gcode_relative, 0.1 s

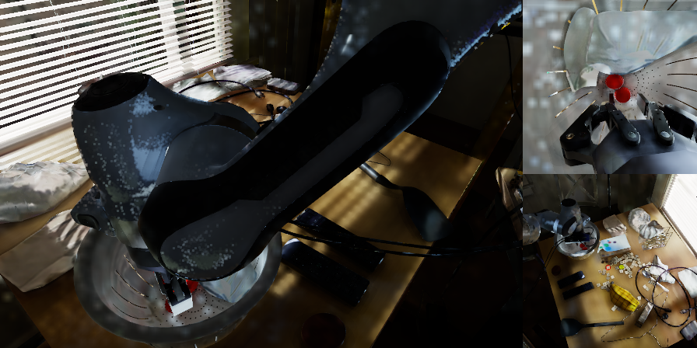R 677 230 43, 0 -2 -100, -71 71 -1, 47. Camera 477 476 529, 19 -74 -65, -97 -26 1

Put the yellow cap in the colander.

G91 G1 X-0.3 Y0.1 Z0.1 A0.0 B0.1 C-0.1 S47.9
